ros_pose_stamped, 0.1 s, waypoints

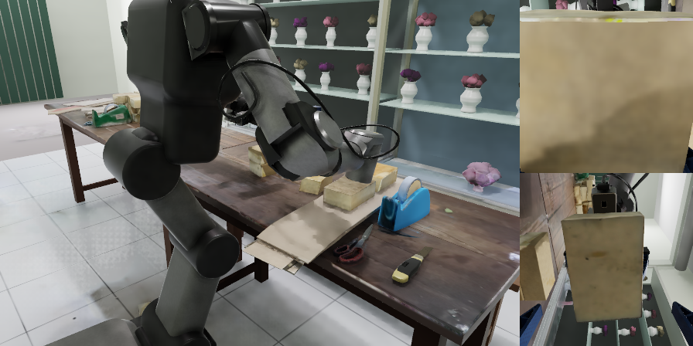R 308 -70 236, 8 100 0, 0 0 100, 100. L 343 54 237, 0 -100 0, 0 0 -100, 88. Camera -419 -903 514, 54 77 -36, 82 -57 0
right_pose: {position: {x: 0.3079, y: -0.0698, z: 0.2362}, orientation: {x: 0.029, y: 0.706, z: 0.707, w: 0.031}}
right_gripper: {position: 0.0999}
left_pose: {position: {x: 0.3432, y: 0.0543, z: 0.2365}, orientation: {x: 0.000, y: 0.707, z: -0.707, w: 0.002}}
left_gripper: {position: 0.0884}

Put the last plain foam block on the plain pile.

right_pose: {position: {x: 0.3081, y: -0.0706, z: 0.2356}, orientation: {x: 0.031, y: 0.710, z: 0.703, w: 0.033}}
right_gripper: {position: 0.1009}
left_pose: {position: {x: 0.3526, y: 0.0759, z: 0.2278}, orientation: {x: 0.001, y: 0.788, z: -0.616, w: 0.002}}
left_gripper: {position: 0.0842}
